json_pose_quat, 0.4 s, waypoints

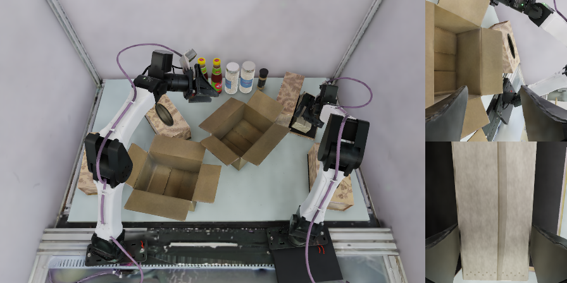R 476 -455 39, 62 -9 -78, -43 -87 -25, 71. L 437 -53 275, 13 -93 -33, -39 -35 85, 59. Camera -139 -14 951, 50 -3 -86, -8 -100 -1
{"right": {"position": [0.476, -0.455, 0.039], "rotation": [0.044, -0.908, 0.254, -0.331], "gripper": 0.071}, "left": {"position": [0.437, -0.053, 0.275], "rotation": [0.554, 0.806, -0.126, 0.167], "gripper": 0.059}}

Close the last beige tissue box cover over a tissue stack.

{"right": {"position": [0.472, -0.454, 0.032], "rotation": [0.046, -0.910, 0.260, -0.320], "gripper": 0.083}, "left": {"gripper": 0.060}}
